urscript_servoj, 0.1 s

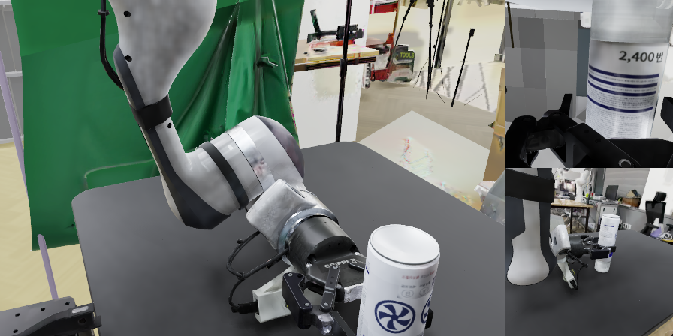R joints 55 55 -21 -107 -45 89 152, 459 30 108, 0 -100 0, 100 0 -1, 85. Camera 220 -231 442, 31 84 -43, 94 -35 0
servoj([0.9629, 0.9661, -0.3707, -1.8677, -0.7871, 1.5547, 2.6545])
rq_move(8)

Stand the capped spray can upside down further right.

servoj([0.9618, 0.9615, -0.3774, -1.8697, -0.7859, 1.5472, 2.6562])
rq_move(0)
